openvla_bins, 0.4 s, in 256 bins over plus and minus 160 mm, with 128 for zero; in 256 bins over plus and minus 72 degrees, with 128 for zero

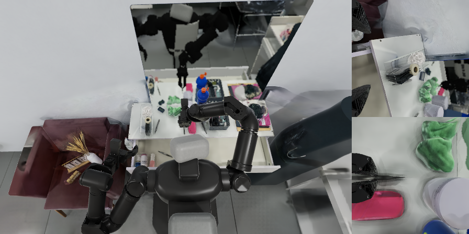R 59 68 1350, 1 31 95, 100 -3 -1, 9. L -285 158 1166, 19 -39 90, 97 23 -11, 92. Camera 1220, -2 -50 -86

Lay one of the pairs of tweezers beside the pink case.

128 128 128 128 129 128 65 128 128 128 128 128 128 255
